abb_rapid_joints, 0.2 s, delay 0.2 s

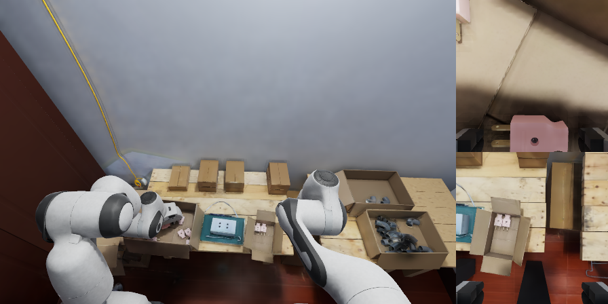R joints 1 -39 0 -158 1 119 44, 331 -303 309, 0 2 -100, 2 -100 -2, 78. L joints 2 19 -3 -155 1 174 19, 386 294 21, -1 -2 -100, 40 -92 1, 77. Camera -41 -50 1140, 63 3 -77, 5 -100 0
T_ROB_R: MoveAbsJ [1.1,-38.7,-0.4,-157.7,0.9,119.1,44.0], vmax, fine, tool0;
T_ROB_R: g_MoveTo 78.0;
T_ROB_L: MoveAbsJ [1.6,19.2,-3.3,-155.3,1.2,173.9,18.8], vmax, fine, tool0;
T_ROB_L: g_MoveTo 76.6;

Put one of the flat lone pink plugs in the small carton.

T_ROB_L: MoveAbsJ [0.0,19.4,-1.4,-155.1,2.6,174.3,18.3], vmax, fine, tool0;
T_ROB_L: g_MoveTo 77.3;
